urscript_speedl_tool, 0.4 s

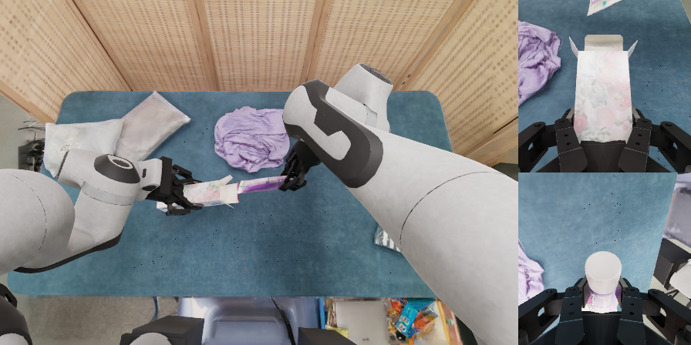R 66 677 236, -43 85 -31, -7 -37 -92, 28. L -171 766 223, 68 73 2, 6 -3 -100, 53. Camera 873, 0 93 36, 100 0 0

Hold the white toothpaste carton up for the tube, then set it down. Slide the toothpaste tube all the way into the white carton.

speedl(in_tool([-0.019, -0.001, 0.021, 0.00, 0.00, 0.00]), a=5) # right
rq_move(255) # right
speedl(in_tool([-0.010, 0.000, -0.012, -0.02, 0.02, 0.03]), a=5) # left
rq_move(215) # left
